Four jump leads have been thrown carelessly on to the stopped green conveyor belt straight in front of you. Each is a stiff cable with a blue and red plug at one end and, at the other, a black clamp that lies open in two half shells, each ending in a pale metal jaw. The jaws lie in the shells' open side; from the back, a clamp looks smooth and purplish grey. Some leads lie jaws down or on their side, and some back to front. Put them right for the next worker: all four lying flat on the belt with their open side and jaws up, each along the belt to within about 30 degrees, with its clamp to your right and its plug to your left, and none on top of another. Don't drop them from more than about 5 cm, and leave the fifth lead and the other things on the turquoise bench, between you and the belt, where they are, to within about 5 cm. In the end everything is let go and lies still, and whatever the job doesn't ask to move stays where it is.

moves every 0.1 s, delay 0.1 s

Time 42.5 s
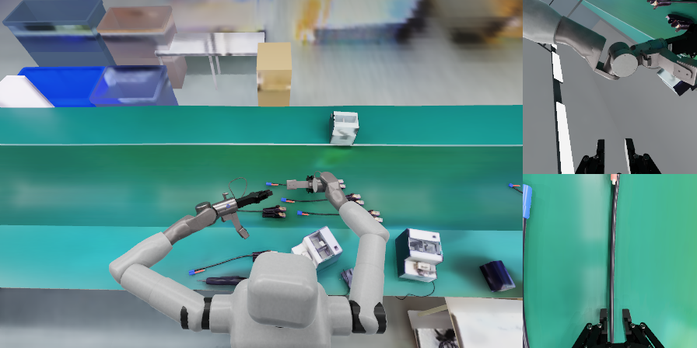C557 R551827444484585550501450587018e590741342 L504751392592505539470572562024e387734310

R498501498
R498501499
R499500499
hold
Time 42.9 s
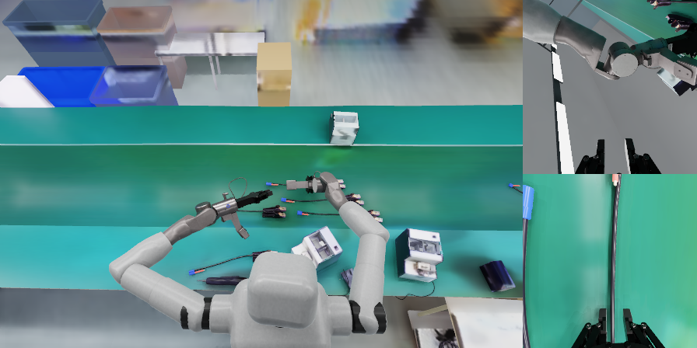C557 R550827444484585550501450587019e590741342 L504751392592505539470572562024e387734310

hold
hold
hold
R501496498
R501493496
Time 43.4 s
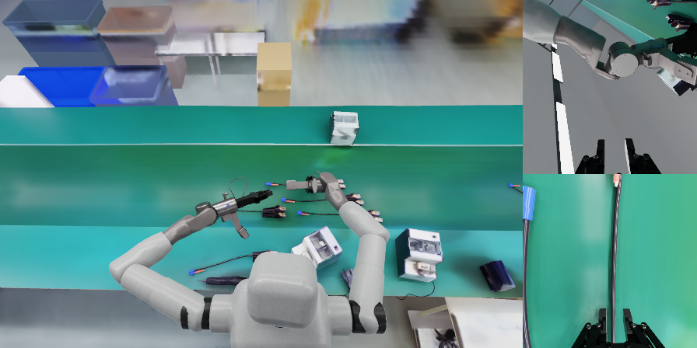C557 R550827444484586549501450587019e591740341 L504751392592505539470572562024e387734310

R503482491
R505473486
R506465483
R506463482
